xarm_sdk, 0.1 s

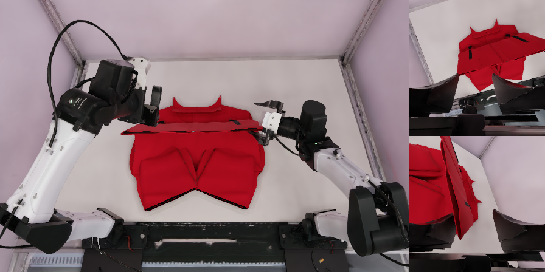R 324 -134 192, 44 88 -17, 75 -25 61, 79. L 269 189 316, 66 -18 -73, -27 -96 -1, 81. Camera -170 -1 954, 49 3 -87, 0 -100 -3
right.set_servo_cartesian([323.7, -134.3, 192.0, 106.0, -50.9, 141.2])
right.set_gripper_position(816)
left.set_servo_cartesian([269.4, 189.0, 315.5, -179.5, -43.3, -15.8])
left.set_gripper_position(845)

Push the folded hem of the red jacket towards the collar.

right.set_servo_cartesian([345.3, -128.5, 207.0, 112.6, -66.1, 135.9])
right.set_gripper_position(820)
left.set_gripper_position(846)
